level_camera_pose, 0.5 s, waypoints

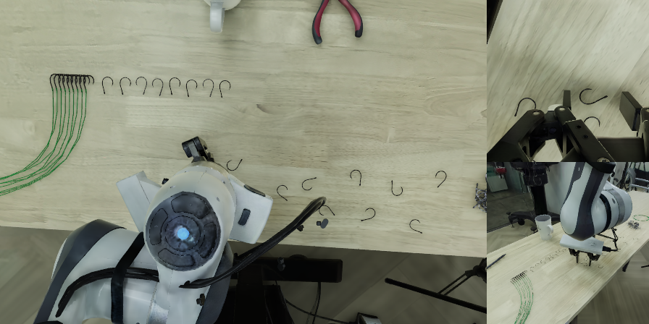R -63 734 -131, -1 100 -2, -40 2 92, 54. Camera 751, -2 99 -15, 100 2 0
R484684217499600498460502592054

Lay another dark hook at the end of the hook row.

R484685217500600500456500590054
